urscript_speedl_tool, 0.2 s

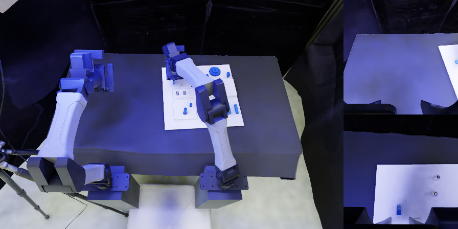R 16 861 664, -2 84 55, 100 0 5, 32. L -277 690 501, 0 67 74, 100 2 -2, 73. Camera 917, 0 88 47, 100 0 0

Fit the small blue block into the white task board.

speedl(in_tool([-0.003, -0.001, 0.002, -0.02, 0.01, 0.00]), a=5) # right
rq_move(146) # right
speedl(in_tool([0.000, 0.000, 0.000, 0.00, 0.00, 0.00]), a=5) # left
rq_move(2) # left
